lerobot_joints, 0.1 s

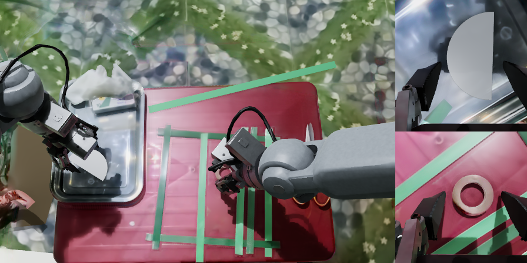R joints 19 49 -101 107 91 -21 23, 375 -91 16, 24 28 -93, 77 -64 0, 63. L joints 8 -41 50 -82 6 -7 69, 415 226 17, -15 -23 -96, -84 54 0, 70. Camera 96 -20 1033, 35 -1 -94, -2 -100 0
{"right_j1.pos": 18.7, "right_j2.pos": 48.9, "right_j3.pos": -101.1, "right_j4.pos": 107.0, "right_j5.pos": 90.8, "right_j6.pos": -21.0, "right_j7.pos": 22.8, "right_grip.pos": 64, "left_j1.pos": 8.2, "left_j2.pos": -40.7, "left_j3.pos": 49.7, "left_j4.pos": -82.2, "left_j5.pos": 5.9, "left_j6.pos": -6.5, "left_j7.pos": 69.0, "left_grip.pos": 72}

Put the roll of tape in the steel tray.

{"right_j1.pos": 19.2, "right_j2.pos": 49.2, "right_j3.pos": -102.0, "right_j4.pos": 107.1, "right_j5.pos": 91.2, "right_j6.pos": -20.3, "right_j7.pos": 22.8, "right_grip.pos": 64, "left_j1.pos": 8.3, "left_j2.pos": -41.3, "left_j3.pos": 50.0, "left_j4.pos": -81.8, "left_j5.pos": 6.0, "left_j6.pos": -6.8, "left_j7.pos": 68.7, "left_grip.pos": 71}
